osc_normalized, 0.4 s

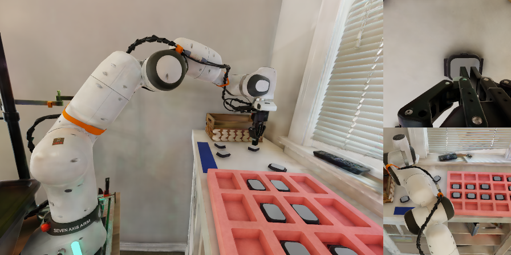R 731 57 40, 2 0 -100, 95 31 2, 10. Camera 150 -474 286, 39 89 -26, 92 -38 7

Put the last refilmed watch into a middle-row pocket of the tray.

[-0.002, 0.000, -0.060, 0.000, 0.000, 0.000, 1.00]
